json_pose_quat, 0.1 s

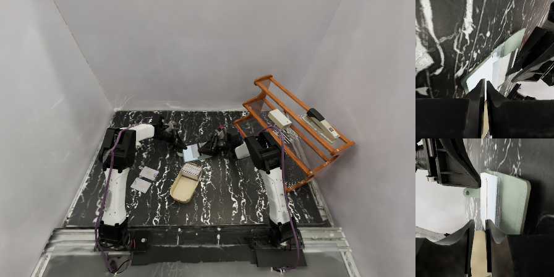R 424 2 32, 25 94 -24, 7 -27 -96, 16. L 452 92 24, 17 -76 -62, 14 -61 78, 0. Camera -110 -20 812, 62 -2 -79, -1 -100 1
{"right": {"position": [0.424, 0.002, 0.032], "rotation": [0.604, -0.786, 0.051, -0.122], "gripper": 0.016}, "left": {"position": [0.452, 0.092, 0.024], "rotation": [0.431, 0.896, 0.098, 0.046], "gripper": 0.000}}

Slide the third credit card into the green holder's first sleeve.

{"right": {"position": [0.422, 0.000, 0.028], "rotation": [0.599, -0.790, 0.053, -0.121], "gripper": 0.017}, "left": {"position": [0.453, 0.092, 0.022], "rotation": [0.418, 0.901, 0.102, 0.046]}}
